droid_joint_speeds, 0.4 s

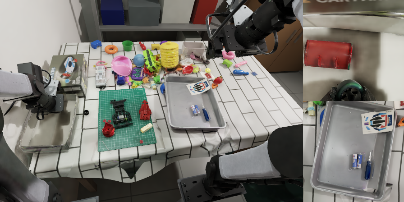R joints -14 78 100 -84 -6 -12, 280 -278 322, 48 -1 -88, -1 -100 1, 94. L joints 10 104 57 -18 3 11, 389 288 21, 41 1 -91, -3 -100 -2, 22. Camera -67 27 578, 61 -18 -77, -20 -98 7

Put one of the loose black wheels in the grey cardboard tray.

[0.00, 0.00, 0.00, 0.00, 0.00, 0.00, 0.00, 0.00, 0.00, -0.01, 0.01, 0.00, 0.00, 0.88]
